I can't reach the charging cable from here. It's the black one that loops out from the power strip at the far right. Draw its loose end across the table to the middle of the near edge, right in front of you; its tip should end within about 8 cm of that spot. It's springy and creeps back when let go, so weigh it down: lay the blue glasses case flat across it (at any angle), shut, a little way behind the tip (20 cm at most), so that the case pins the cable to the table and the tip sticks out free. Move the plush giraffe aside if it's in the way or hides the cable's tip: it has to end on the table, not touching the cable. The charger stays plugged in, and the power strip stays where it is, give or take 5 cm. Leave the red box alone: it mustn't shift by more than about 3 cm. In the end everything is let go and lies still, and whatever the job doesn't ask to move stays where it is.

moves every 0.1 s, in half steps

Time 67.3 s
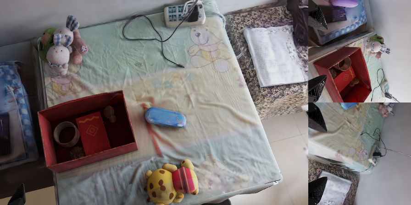C569 R611696328452557567580496560093e602692221 L398701274515558580599497484093e449689174

R480508488499492496500 L528504514497510504500
R460518476496484491500 L554506527495522507500
R453522470496482491500e527490456 L563506531494524509500
R451522470496482491500e536486450 L562508529492524509500
R454524466494482489500 L567508532492526509500e468486496
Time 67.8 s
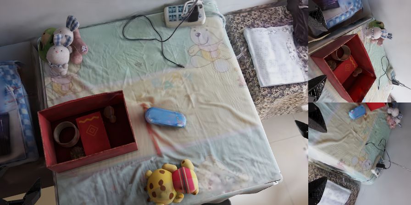C569 R601700323448562559571493570093e606691214 L411702280524563574594502467093e445688174

R453522470496484491500 L563508531494524509500
R453522470496482491500e535482466 L564508529494524509500
R451522468494482491500e548476465 L566508529492526509500
R456524467494482489500 L561506530492524509500
R451522468496482491500 L563506531494524509500
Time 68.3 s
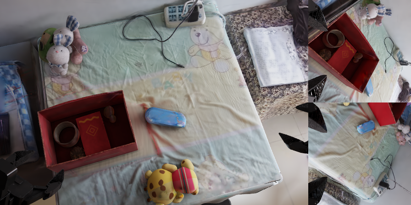C569 R590705316445568548558490581093e613687207 L426704288534569564585506448093e437685177

R451522468496482491500e536480483 L567506532494526509500
R453520470496482491500e542476486 L563506531494524509500
R455522469494482489500 L561506530494524509500
R451522468496482491500 L565508531492526509500
R451520470496482491500 L561508530492524509500
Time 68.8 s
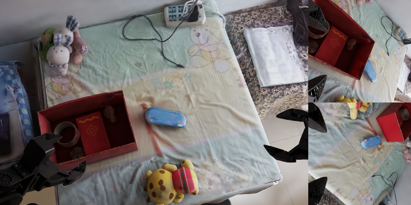C569 R578710309445575537544489589093e620683205 L442706296541575552571509431093e430682186

R453522470496482491500 L561508530494524509500
R451520470496480491500 L565508531494526509500
R453520470496482491500 L562506529492524509500
R453518470496482491500 L562506529492524509500
R449520468496480491500 L563508531494526509500
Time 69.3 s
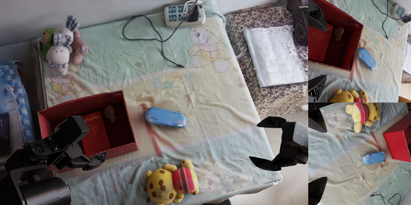C569 R566715301446580526529489595093e624681208 L458708303544581538554509417093e425678202

R451518472496482491500 L559508530494524509500
R451518470496482491500 L559510530494524509500e492476570
R447516469498480491500 L563512533492526509500e497474575
R451516472497482493500 L553514529492524509500
R451516472496482491500 L553518533496522509500
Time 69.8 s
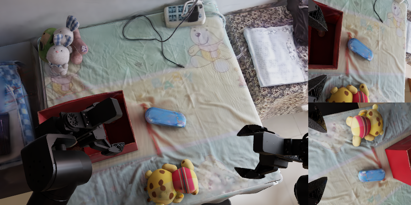C569 R555720294450585515513490599093e627680216 L472711311544586524535508407093e425673219

R451518470496480491500 L556524536496524509500
R451516472496480491500 L555526531495524507500
R456518473496484491500e502498553 L549532532496520507500
R454518475498482491500 L546538536498520510500e524482552
R452518472498482491500 L550542536500520510500e526482552
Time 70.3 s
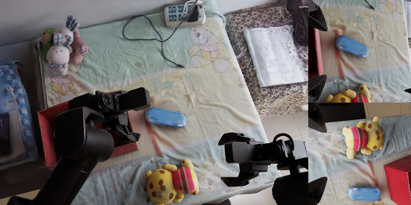C569 R543724287456590505497493600093e627680229 L485719320541590513515507401093e432671232

R471512484497488495500 L528524522501512506500
R471512484497488495500 L529528518499512504500
R465514481498486491500e486498552 L533540531499516506500
R456516473497484493500e482498560 L540546532498518508500
R471510484499488494500 L528532522499512506500
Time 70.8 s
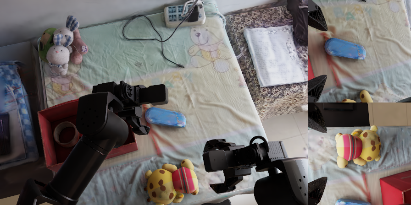C569 R535728282461592497485496599093e623681239 L494728326538592507501508400093e440669241

R476510487499490494500 L523524519499510506500
R476510487499490496500 L520524520499510506500
R476508487496492497500 L521522518499510504500
R482506490498494498500e489494533 L515518515500508502500
R485504493498494498500e493490533 L512514513500506502500
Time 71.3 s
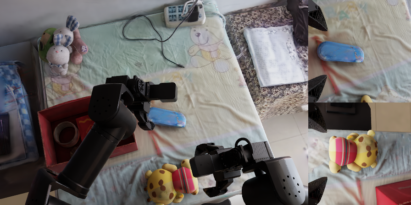C569 R529730279464593493478499598093e619681246 L498734330535594504493507400093e446667247

R491504494501494496500 L511512508500504502500
R491504496 L511510506502504502500
R491504494498498498500 L509508506
R493502496 L507506505500504502500e504486513
R492502498500498500500 L505506507e501482515
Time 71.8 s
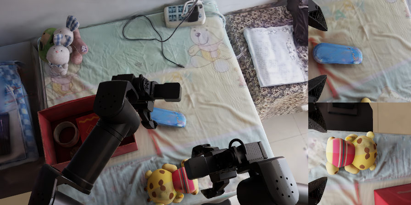C569 R528731278466594492476499597093e617680249 L501736332534594503490507401093e449665249

R493502496500496500500e500492518 L503506507
R495502497e500490520 L505506505500502502500
L505502503
hold
hold
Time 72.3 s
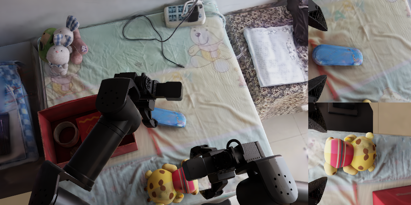C569 R527731277467594492474500597093e617680251 L501737333533594503489507401093e450664251

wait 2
R489520494498502498500 L509520494498504500500
R478540486498506498500 L514540489496508501500
R477548483 L514548489494506501495
R481548484 L514546493496504501495
R491530492 L507526495
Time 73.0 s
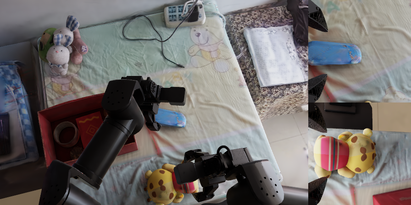C569 R522740275467594492477500597093e613683248 L504745331533594498484504401089e455664252

R491526492 L509522498
R489528496 L508526500
R491530494 L509526498
R497518495 L503516496
R497516495 L503514496e501492506
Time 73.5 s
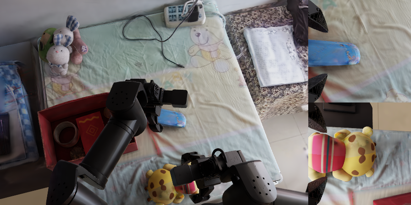C569 R520745275467594492477500597093e611685246 L507750331533594498484504401088e458664253

R495516497 L504516499e501492506
R495516495 L496516499
R496514497 L498512500
R496512497 L504508499
R498512498 L504508499
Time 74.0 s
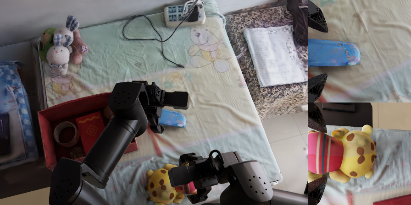C569 R519748275467594492477500597093e610685245 L507753331532595498484504401088e460663254

R496512497 L504510499
R496512497 L502510498
R498508498498500500460 L500506498500500500460
R500504498500500500460 L500504498500500500460
R500502498500500500463e498504489 L500502498498500500460
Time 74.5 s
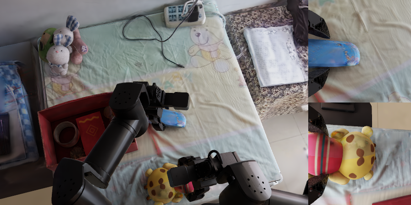C569 R518749274467594492476500597077e610686244 L507754331533595499484504401062e461663254

R502506498500500500474 L500502498498500500473
R505508497498502500475 L500502498500500500478
R504506499498502498475 L500502498500500500478
R502506498498500498475 L498502498500500500478
R503508496
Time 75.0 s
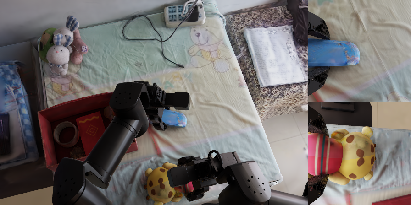C569 R518749275467594492476500597076e610686244 L508754331533594498484504401060e461663254

R505506497
R504506499
R505506497
R505506497
R504506499
R504506499
R505506497
R505506497
R505506497
R505506497
R505506497
R505506497
R514476501 L500480500
R524448503 L500460498
R542456514502504500490 L506452499
R557478521502506502490 L510452500
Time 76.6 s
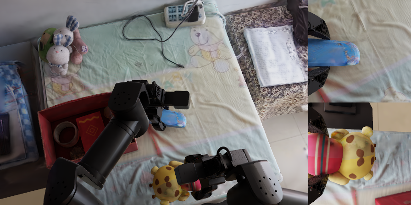C569 R525743276467594492478501598076e615683245 L507749329532595497484503401060e456664253

R562496518500508500490 L508460500
R560496518500506500490 L507466493
R564498517500506500490 L509470485502498498490
R571500522502508500490 L510472482
R569498520500506500490 L513478466500496498490e465504483
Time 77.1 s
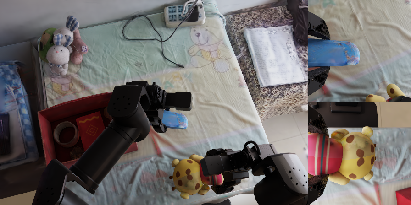C569 R542743280467594494483501599076e628677238 L508742325532595499487503401060e450665250

R571498520500508500490 L514484452500494498490e462510476
R569498522502508500490e538476463 L513490443500494500490
R569500520500506500490 L516492440500494498490
R572502518498508500490 L516492438500494498490
R575502523500508498490 L514494438500494498490
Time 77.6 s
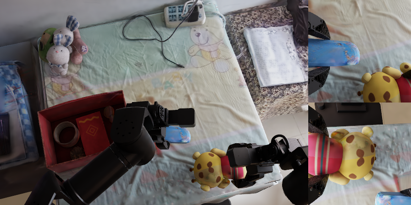C569 R559742285466594495489501599076e638670230 L509741311532595501495502400060e442669242

R573504521500508498490 L513494435500494498490
R573506521500508498490 L510496431500492498490
R562506516500506498490 L509496443500494498490
R539528510 L501496443500492498490
R522550504 L492494439500490500490
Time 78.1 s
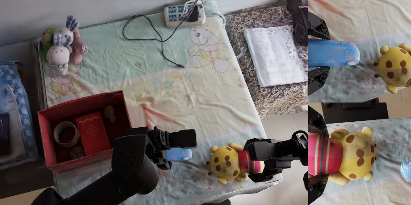C569 R573746290467594498493500600076e643665226 L509741295532595503505502400060e436674232

R511538498 L496496456
R503512496 L485496462500494498490e481512462
R501506496 L466496457502488498490
R501506496 L473498460500492498490
R503506496 L467498473500494498490
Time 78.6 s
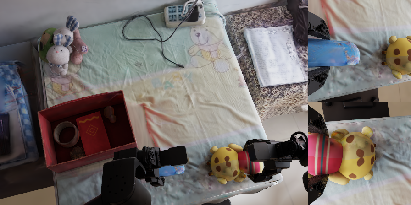C569 R573749290466594498492500600076e642666225 L502741284532595505512501401060e430676221

R503506496 L449496478502490498490
R503506496 L443500477500490500490
R503506496 L445498479500492498490
R503506496 L440498486502490498490
R503506496 L433500487500490500490
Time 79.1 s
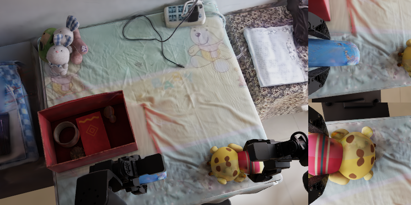C569 R573749290466594498492500600076e642666225 L486742278531595508521501402060e421673210

R503506496 L457498491
R503506496 L466496497502496498490
R503506496 L470496496502494498490
R503506496 L466498495
R503506496 L476496497502496498490
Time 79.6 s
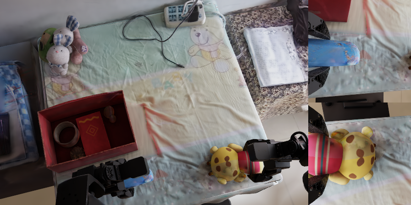C569 R573749290466594498492500600076e642666225 L476743276531595510526501403060e416670202

R503506496 L482496500
R503506496 L488496500
R503506496 L490496500500498500490
R503506496 L492496500
R503506496 L496496501
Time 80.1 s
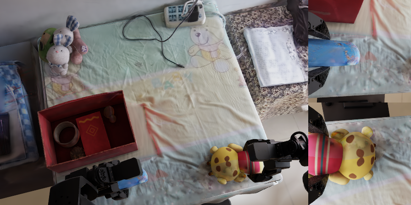C569 R573749290466594498492500600076e642666225 L472743275530595510528501404060e414668200

R503506496 L495496503
R503506496 L493496503
R503506496 L493496503502498498490
R503506496 L497496504e504504493
R503506496 L504496503
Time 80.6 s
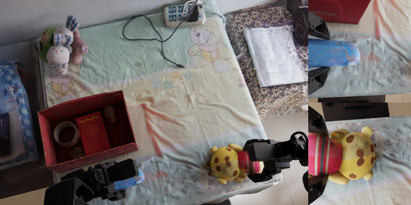C569 R573749290466594498492500600076e642666225 L470743275530595511529502404060e414668198

R503506496 L507494504
R503506496 L507494504
R503506496 L507494505
R503506496 L505496505
R503506496 L504496503
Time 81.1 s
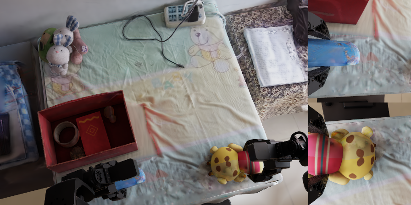C569 R573749290466594498492500600076e642666225 L471743275531595511529502404060e414668198

R503506496
R503506496
R503506496
R503506495
R503506495
R503506496
R503506496498502500517
R503506495498502500517
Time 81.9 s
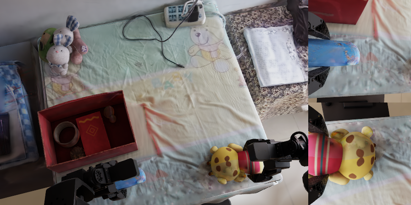C569 R573749290466594498493500600082e642666225 L471742275531594511529502404060e414668198

R503506495498502500514
R500502498500500500506
hold
hold
hold
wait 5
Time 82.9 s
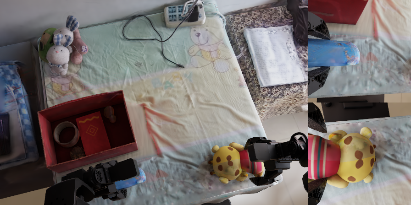C569 R573750289466594497493500600092e643665225 L471742275531594511529502404060e414668198

R512464500
R524430501
R529416510
R528420512
R503444535502506502500
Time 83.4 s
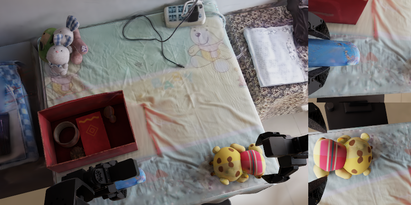C569 R578734291466594497494501600092e646660224 L471742275531594511529502404060e414668198

R481468557501514506500
R477484544501510506500
R472492548501508504500
R466496557501512506500
R461494564502512509500
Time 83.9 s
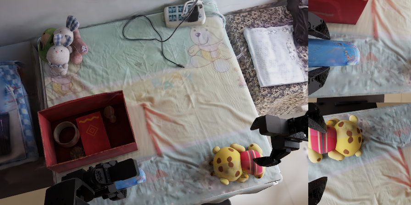C569 R572731303461592502505500600092e641665233 L471742275531594511529502404060e414668198

R461496564500512508500
R461498566501514506500
R461498564501512506500
R459500563502514509500
R460502568504516509500e447534530
